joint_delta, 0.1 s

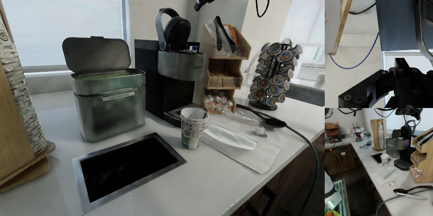R joints 6 12 -10 -87 10 144 -10, 792 -31 456, 72 4 -70, -2 100 3, 3. Camera 265 497 340, 74 -53 -41, -57 -82 5

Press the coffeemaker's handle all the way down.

R490534527549543511428499
